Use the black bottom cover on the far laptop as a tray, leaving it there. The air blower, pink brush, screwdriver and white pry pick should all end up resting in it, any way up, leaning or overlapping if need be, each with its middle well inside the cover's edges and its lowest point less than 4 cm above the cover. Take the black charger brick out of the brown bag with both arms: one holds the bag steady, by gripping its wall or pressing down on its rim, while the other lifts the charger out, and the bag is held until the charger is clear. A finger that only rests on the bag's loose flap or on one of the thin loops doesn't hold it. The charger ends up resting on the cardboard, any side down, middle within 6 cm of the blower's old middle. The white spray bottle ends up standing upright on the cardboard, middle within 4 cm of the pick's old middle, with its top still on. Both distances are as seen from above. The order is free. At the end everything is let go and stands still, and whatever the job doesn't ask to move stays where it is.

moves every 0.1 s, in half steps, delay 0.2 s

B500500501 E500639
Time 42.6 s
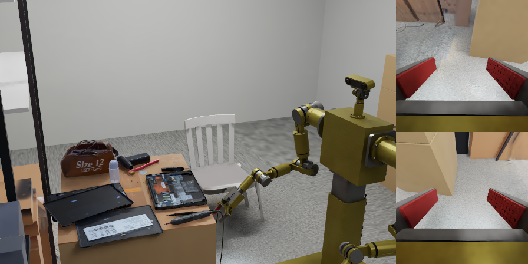C519 R520830811433570474465502594085e649769865 L602832613436571471461502592086e731769663 E500519

E500639
E500594
E500527
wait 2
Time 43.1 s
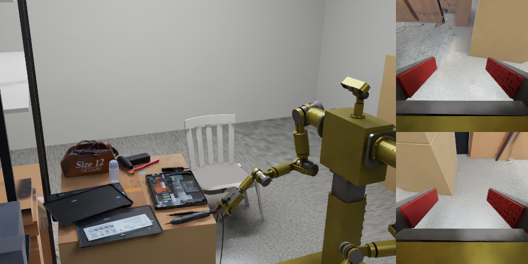C519 R520830811434570474465501594085e649769865 L602832613436571471461502592085e731769663 E500543

R500486500e500486500 L500486500e500486500
R500472500e500472500 L500472500e500472500
R500466500e500466500 L500466500e500466500
R500466500e500466500 L500466500e500466500
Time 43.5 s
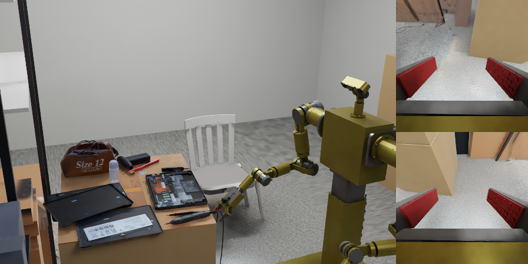C519 R521828811434570474465501594085e649767865 L602830613435571471461502592085e731767663 E500543

R500464500e500464500 L500464500e500464500
R500464500e500464500 L500464500e500464500
R500464500e500464500 L500464500e500464500
R500466500e500464500 L500466500e500464500
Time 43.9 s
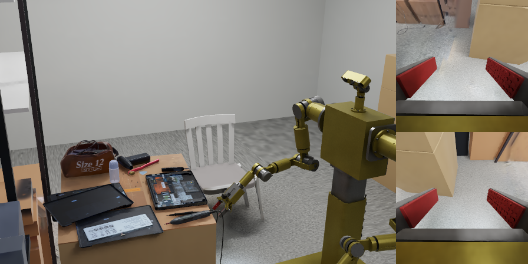C519 R521822811434570474465501594085e649761865 L602824613435571471461502592085e731761663 E500543

R500466500e500464500 L500466500e500464500
R500464500e500466500 L500464500e500466500
R500464500e500466500 L500464500e500466500
R500464500e500464500 L500464500e500464500
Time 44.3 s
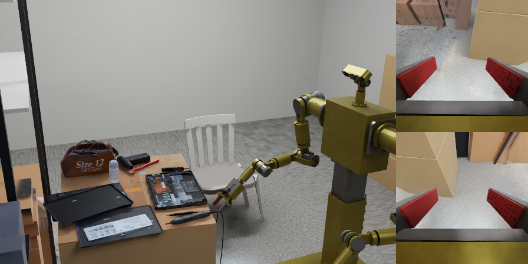C519 R520815811434570474465501594085e649754865 L602817613435571471461502592085e731753663 E500543

R500464500e500464500 L500464500e500464500
R500464500e500464500 L500464500e500464500
R500464500e500464500 L500466500e500464500
R500466500e500464500 L500466500e500464500
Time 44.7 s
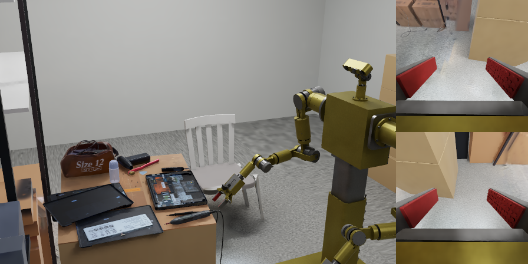C519 R520808811433570474465501594085e649747865 L602810613435571471461502592085e731746663 E500543

R500466500e500466500 L500464500e500466500
R500464500e500466500 L500464500e500466500
R500464500e500464500 L500464500e500464500
R500464500e500464500 L500464500e500464500
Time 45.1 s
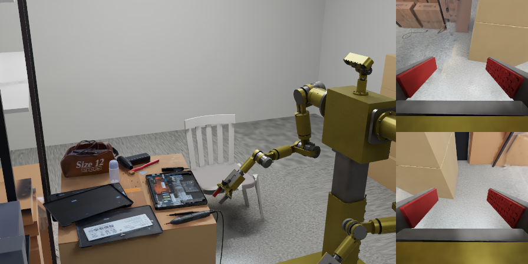C519 R520801811433570474465501594085e649740865 L602803613435571471461502592085e731739663 E500543

R500464500e500466500 L500464500e500466500
R500464500e500466500 L500466500e500466500
R500466500e500464500 L500466500e500464500
R500466500e500464500 L500464500e500464500
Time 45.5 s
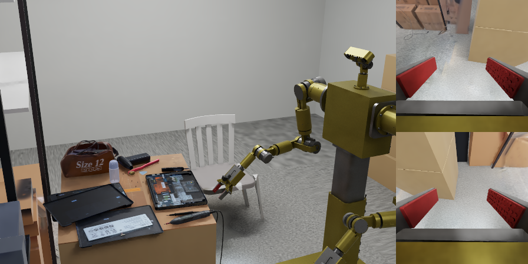C519 R520793811433570474465501594085e649733865 L602796613435571471461502592085e731733663 E500543

R500464500e500464500 L500464500e500464500
R500464500e500464500 L500464500e500464500
R500464500e500464500 L500464500e500464500
R500466500e500466500 L500464500e500466500
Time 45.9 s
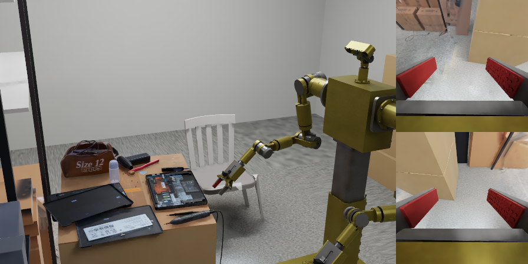C519 R520786811433570474465502594085e649726865 L602788613435571471461502592085e731726663 E500543

R500466500e500466500 L500466500e500466500
R500464500e500464500 L500466500e500464500
R500464500e500464500 L500464500e500464500
R500464500e500464500 L498464499e500464500
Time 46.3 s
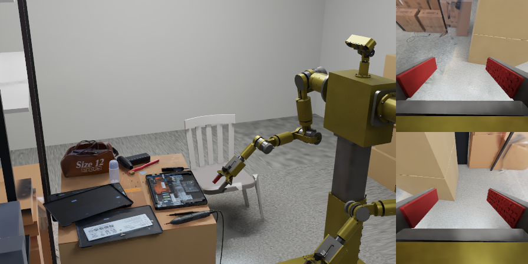C519 R520779811433570474465502594085e649719865 L602782613435571471461502592085e731719663 E500543

R500464500e500464500 L498464499e500464500
R500466500e500466500 L500464500e500466500
R500466500e500466500 L500464500e500466500
R500464500e500464500 L500466500e500464500
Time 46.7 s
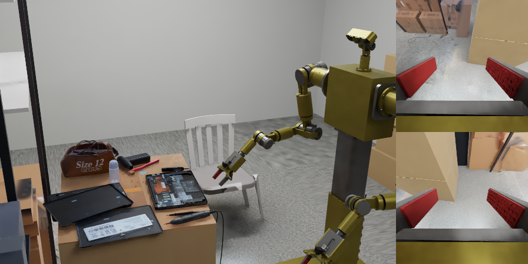C519 R520772811433570474465502594085e649712865 L602775613436571471461502592085e731711663 E500543

R500464500e500464500 L500464500e500464500
R500464500e500464500 L501464498e500464500
R501464498e500464500 L500464500e500464500
R500466500e500464500 L500464500e500464500
